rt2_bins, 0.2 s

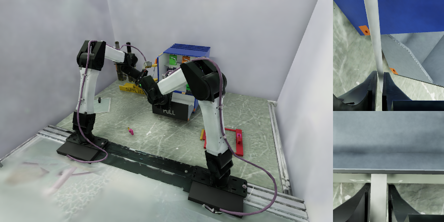R 307 10 95, 85 -8 -51, -7 -100 3, 12. L 422 176 110, 19 -82 -54, -53 -55 65, 4. Camera -447 -266 627, 77 29 -58, 35 -94 0

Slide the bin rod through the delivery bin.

0 129 126 128 128 128 132 255 128 128 128 128 128 128 255
